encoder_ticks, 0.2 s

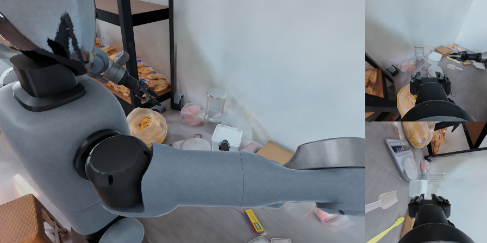R joints -143 -40 62 119 12 -32 43, 508 -105 156, 84 46 -29, 26 14 96, 28. L joints 131 -6 -98 -134 -90 40 -6, 430 206 264, 61 -43 -66, -57 -82 0, 63. Camera -121 -455 787, 59 55 -60, 69 -72 1
419,1599,2755,3406,2183,1687,2539,28,3537,1982,930,524,1024,2501,1985,63

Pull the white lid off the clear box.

377,1582,2769,3376,2182,1686,2581,28,3537,1982,930,524,1024,2501,1985,62
